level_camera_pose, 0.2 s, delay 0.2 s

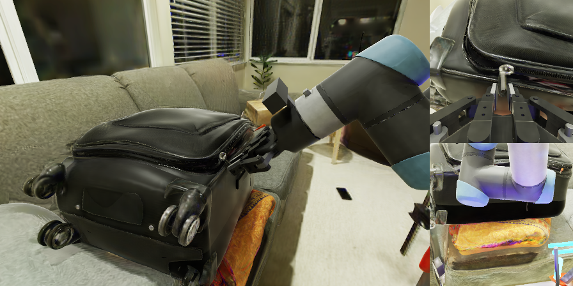R 40 217 382, -69 67 28, 29 -9 95, 14. Camera 570, -1 40 91, 100 3 0
R510554345431567528529491595014

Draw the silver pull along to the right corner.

R511554348431567528530492595000
